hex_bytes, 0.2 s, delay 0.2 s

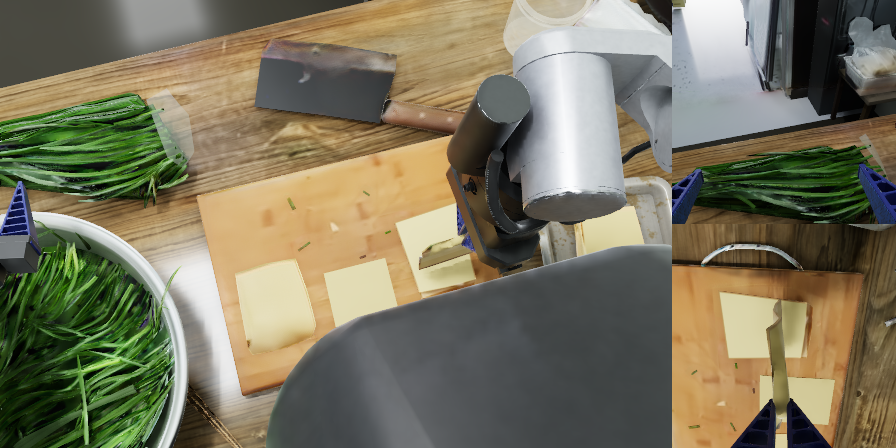R 139 730 183, 0 100 0, 32 0 -95, 9. L -366 671 213, -1 29 96, 100 -4 3, 103. Camera 900, 0 97 26, 100 0 0

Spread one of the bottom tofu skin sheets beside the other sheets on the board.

7BD7FA7FD800800800F52800800800800800800000
